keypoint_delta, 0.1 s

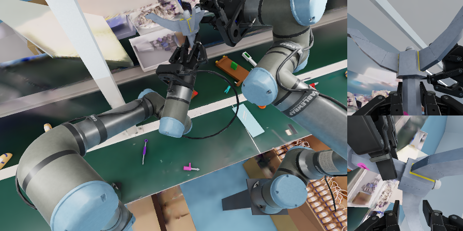R 78 390 566, -65 47 60, -53 -84 8, 44. L 55 439 512, 24 -33 91, 81 -45 -37, 32. Camera 1008, -2 89 46, 100 2 0

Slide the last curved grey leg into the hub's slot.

R503498497498497499502505499 L500500500475514512526486488
